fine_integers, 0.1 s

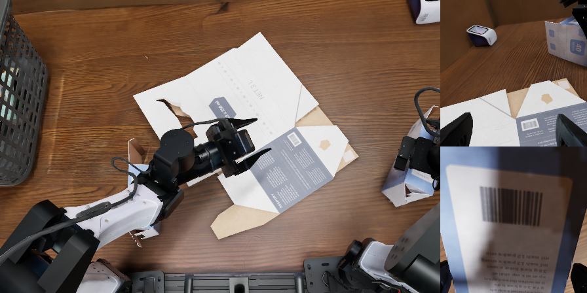R 183 -405 100, -1 1 -100, -48 -88 0, 88. L 272 -76 170, 38 -91 -19, -91 -33 -24, 60. Camera 9 -30 870, 33 4 -94, -7 -99 -7
18273,-40467,10042,-30358,7791,247,8767,27161,-7555,17011,15612,-13504,15262,5979

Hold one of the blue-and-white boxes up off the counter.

18279,-40471,10085,-30368,7786,219,8395,27359,-7778,17186,15601,-13480,15314,5970
